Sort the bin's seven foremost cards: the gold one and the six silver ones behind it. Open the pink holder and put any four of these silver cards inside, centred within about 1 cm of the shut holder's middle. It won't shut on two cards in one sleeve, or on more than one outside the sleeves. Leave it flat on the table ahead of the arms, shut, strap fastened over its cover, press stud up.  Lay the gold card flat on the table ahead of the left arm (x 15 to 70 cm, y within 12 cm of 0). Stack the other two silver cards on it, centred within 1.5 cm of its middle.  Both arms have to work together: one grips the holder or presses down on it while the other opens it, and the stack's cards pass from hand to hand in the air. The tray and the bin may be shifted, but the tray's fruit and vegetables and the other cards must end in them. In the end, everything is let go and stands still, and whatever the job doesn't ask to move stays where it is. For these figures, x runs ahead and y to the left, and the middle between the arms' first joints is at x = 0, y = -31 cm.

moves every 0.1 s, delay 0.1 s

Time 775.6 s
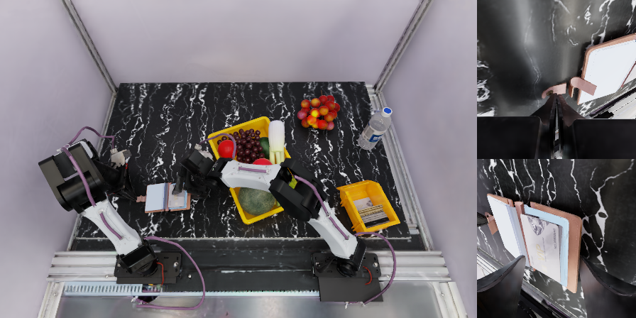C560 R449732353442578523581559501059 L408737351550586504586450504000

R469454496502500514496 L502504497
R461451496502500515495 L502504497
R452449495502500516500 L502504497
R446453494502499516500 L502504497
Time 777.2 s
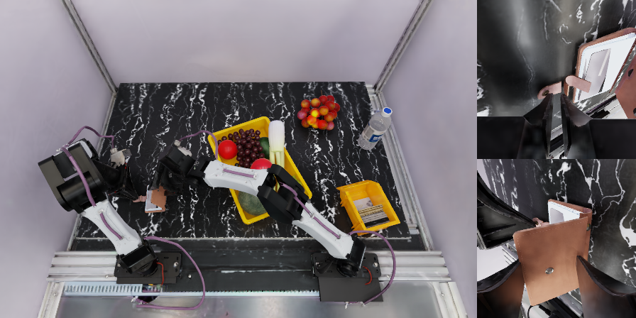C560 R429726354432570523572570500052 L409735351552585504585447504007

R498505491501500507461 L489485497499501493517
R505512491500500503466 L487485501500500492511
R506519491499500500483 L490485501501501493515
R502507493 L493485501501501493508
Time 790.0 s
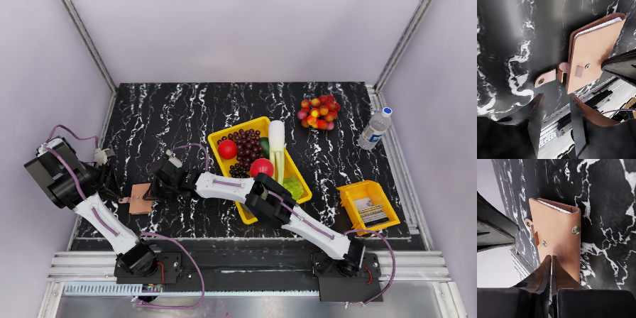C560 R417732350426563523564576498000 L397731349557582501582444506029

R509484501503498497500 L503490501502496510500
R508483501503498498500 L501497500501497508500
R506481502503498499500 L500501499500498506500
R504481503 L499503499500499504500
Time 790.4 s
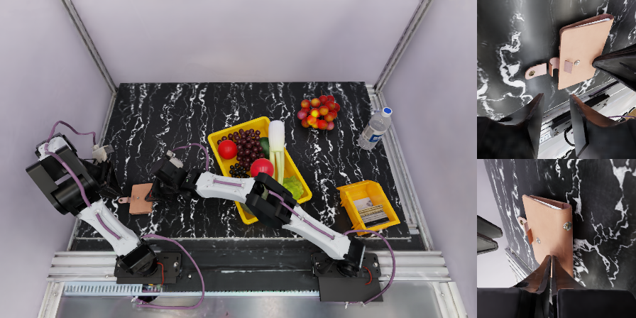C560 R419733350428565523567575499000 L398727349551586504586449508029

R504483503 L499503499500500504500
R503484503 L499502500501500504500
R503484503 L499502500501500504500
R502484503 L499501500501500503500
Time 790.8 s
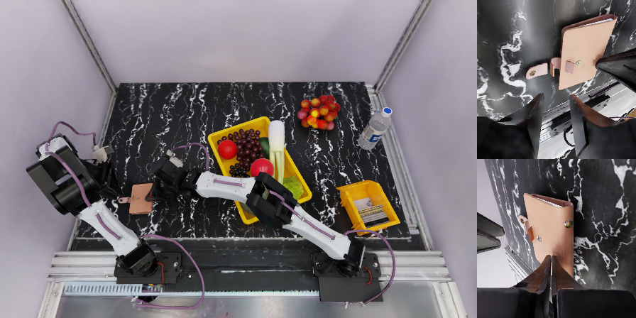C560 R419732349428565523567574500000 L398727349550587504586450509029

R502487503
R501494503
R501501503
R501507501
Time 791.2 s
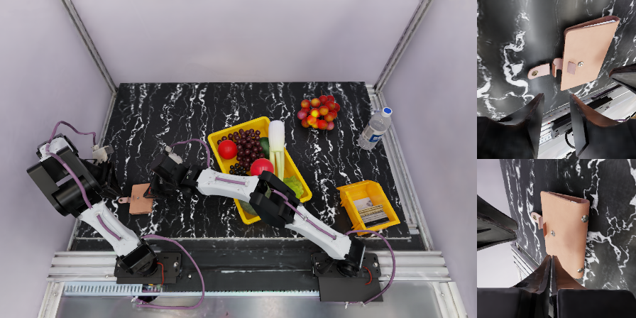C560 R419727350427564523566575502000 L397727349548588505587452508029

R501507500
R500506499
R499506499
R499506499
R499505499
R499505499
R499505499
R499505499
R499508498
R499511498
R499514497499500499500
R499518496
R499521495
R499524495
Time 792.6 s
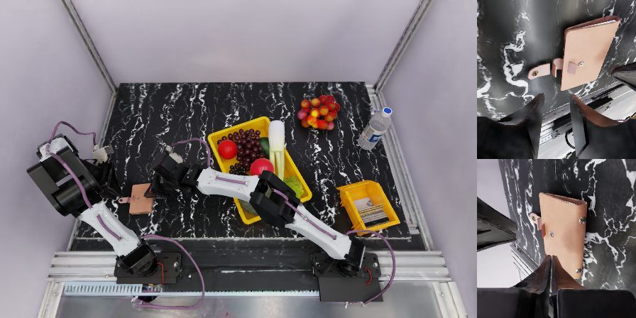C560 R420727350427564524566575502000 L397727349548588505587452509029

R500525495
R499525496
R499525497
R499524497
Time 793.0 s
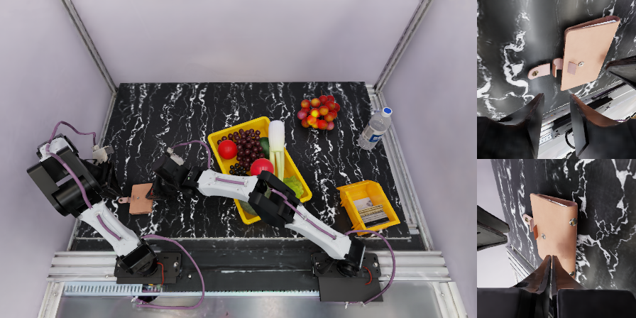C560 R420730350427565523567574502000 L397727349548588505587452509029

R499521497
R499518497
R498515497
R499513497
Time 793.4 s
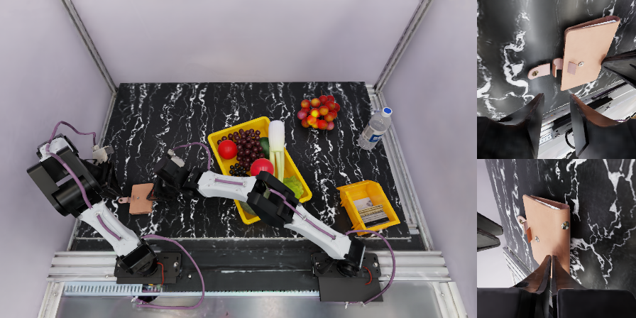C560 R420732350427565523567574502000 L397727349548588505587452509029

R503514497 L505501500500500498500
R507514497 L508502500500500496500
R511513498 L512502501501501494500
R514510498 L514502502501501492500
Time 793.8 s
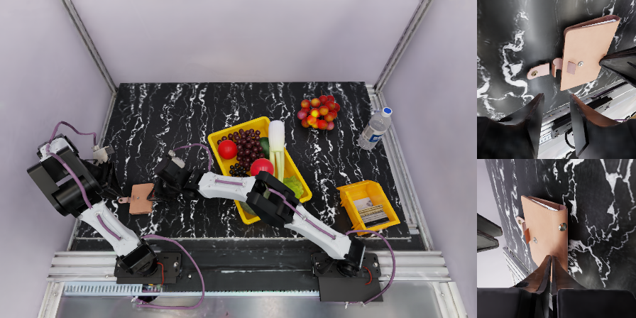C560 R420733350425562524565576503000 L398728349548587504587451509029

R518510497498501496500 L516503503501501491500
R522510497497500495500 L516504502501501491500
R525511498497500493500 L513505501501501492500
R526511499497500493500 L510505501500501493500
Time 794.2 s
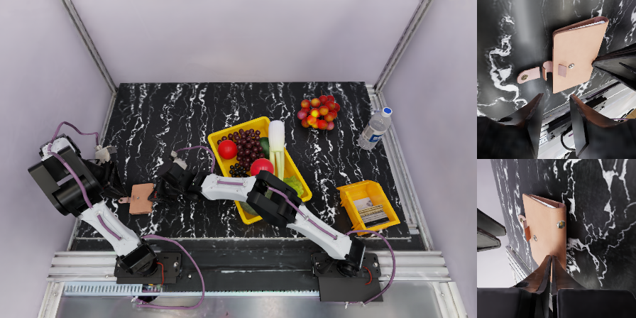C560 R422733350424560524562578503000 L401727350552585505585448508029

R526510500498500493500 L507505501501501495500
R527511500498500493500 L505505501500501496500
R522510500498500493500 L505505501500501496500
R517506500498500494500 L504505501500501496500
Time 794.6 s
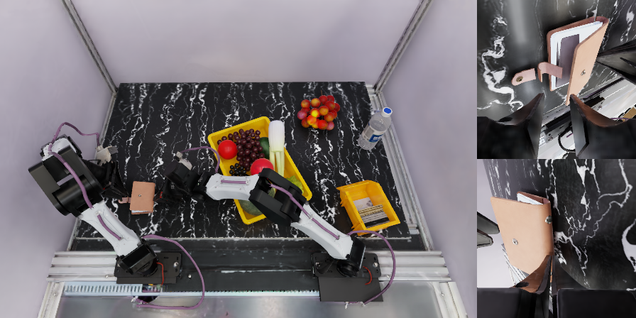C560 R427736350425562524564577501000 L402727350553584505584446508029

R509496501500500497500 L504505501500501496500
R509496501500500497500 L503504500
R509496501500500497500 L501502500
R509496501500500497500
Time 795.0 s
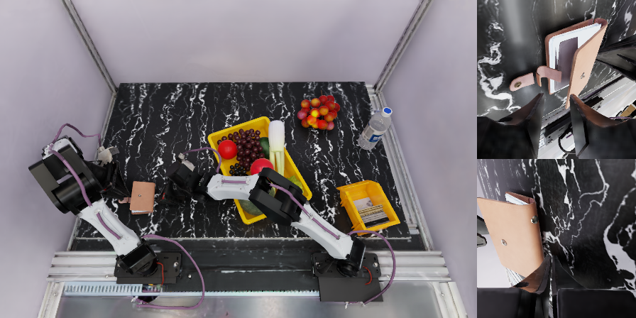C560 R428737350426563523565576501000 L403728350556583505582444508029

R508496501
R505496501
R502496501
R500496501
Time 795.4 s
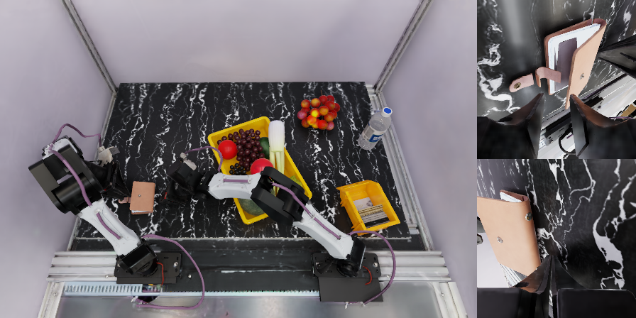C560 R430737350428566523568574500000 L403728350557582505582443507029

R498496501
R498496501
R498496501
R498496501
R498496501
R498496501
R498496501
R498496501
R500491502 L498502506500500504485
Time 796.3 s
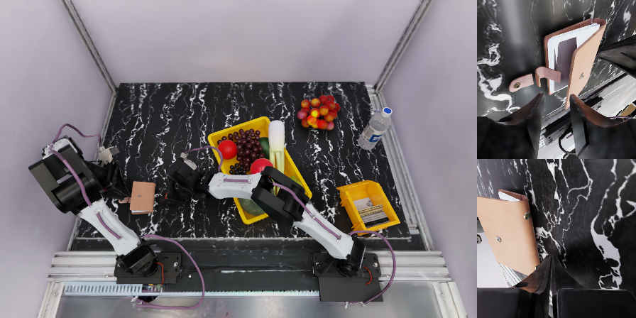C560 R431737349429566522568573500000 L403728350557582505582443507029

R502486502 L496505513500500507485
R504480503 L496508518499500510474
R506478503 L494510522500500513484
R508479502 L494513519500499513492
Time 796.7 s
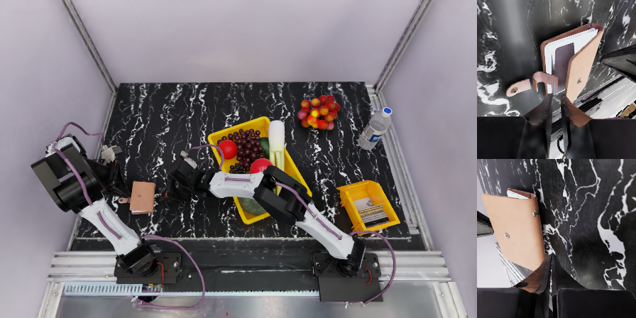C560 R431733350428565523567574500000 L404729351555583503583445507004

R509483501 L494513517501498512500
R508488499 L497515513501498510500
R508491498 L501517508501498509500
R506498497498499498500 L500517505500498507500
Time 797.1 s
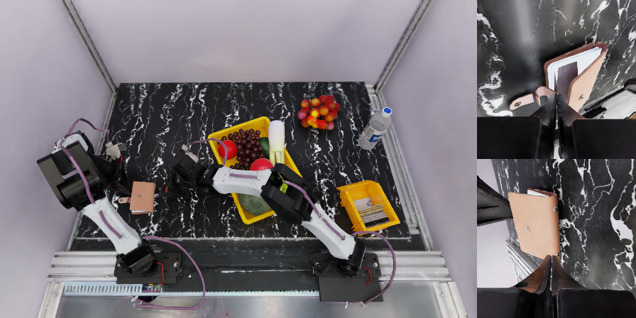C560 R433726351427564525566575501000 L406732355550587503586450507000

R504502497498498498500 L497515505501498507500
R502504498 L493513507502498507500
R502505497 L492515507503499507500
R501504497 L492515507503500506500
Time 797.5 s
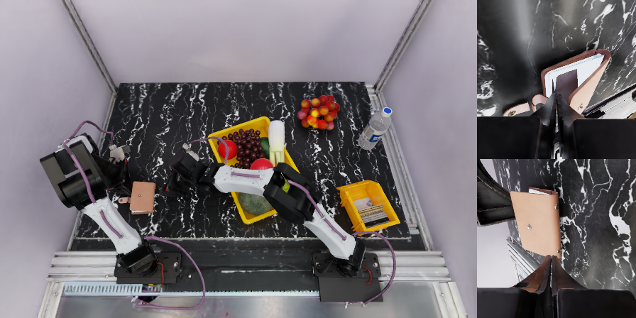C560 R434725351428564525567575501000 L408735354549587502586451509000

R500504497 L492514506503500506500
R500504498 L496514506503500506500
R500503498 L499514507503500506500
R499502499 L502514507503501506500
